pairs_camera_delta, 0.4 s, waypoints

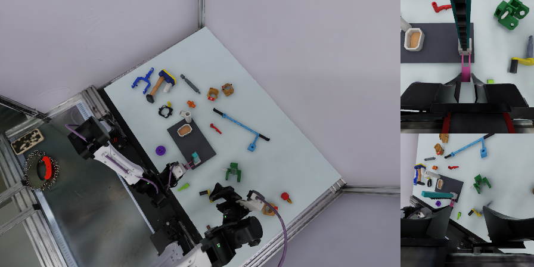R 101 221 729, 19 -59 78, 74 61 28, 85. L -86 172 904, 72 -33 62, 55 80 -22, 24. Camera 955, 0 -26 -97

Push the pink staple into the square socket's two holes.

R: position x=+0 y=+0 z=+0 rotation rx=+0.0 ry=+0.0 rz=+0.0 | L: position x=+1 y=-4 z=-4 rotation rx=-0.6 ry=+0.5 rz=-0.4 grip=-12
